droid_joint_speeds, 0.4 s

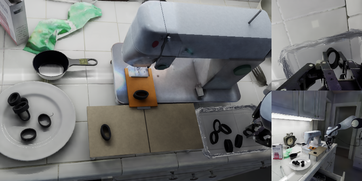R joints -28 46 -3 -78 1 125 -108, 640 -365 15, 0 0 -100, -98 19 0, 24. Camera 457 198 709, 41 -27 -87, -12 -96 25

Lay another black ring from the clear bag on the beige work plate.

[0.00, -0.14, 0.00, 0.04, -0.01, -0.17, 0.00, 1.00]
